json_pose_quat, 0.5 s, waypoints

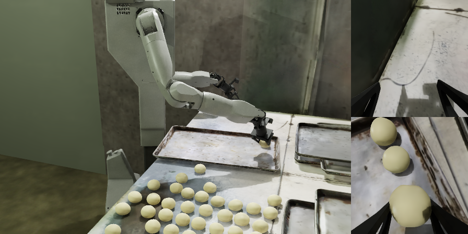R 620 -363 65, 33 40 -86, 76 -65 0, 55. L 592 290 132, 77 6 -63, -4 -99 -14, 89. Base. Camera 70 -2170 881, 3 94 -34, 100 -3 0
{"right": {"position": [0.620, -0.363, 0.065], "rotation": [0.113, -0.874, -0.406, -0.244], "gripper": 0.055}, "left": {"position": [0.592, 0.290, 0.132], "rotation": [0.058, -0.903, 0.047, -0.424], "gripper": 0.089}, "base": [0.000, 0.000, 0.000]}

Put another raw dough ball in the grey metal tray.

{"right": {"position": [0.630, -0.350, 0.021], "gripper": 0.053}, "base": [0.000, 0.000, 0.004]}
